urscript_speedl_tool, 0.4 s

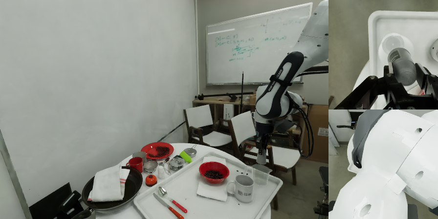R 467 452 724, 0 100 -2, -78 -1 -62, 33. Camera 639, -2 26 97, 100 7 0

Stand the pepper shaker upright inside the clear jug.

speedl(in_tool([-0.004, 0.003, 0.112, 0.00, 0.00, 0.01]), a=5)
rq_move(255)
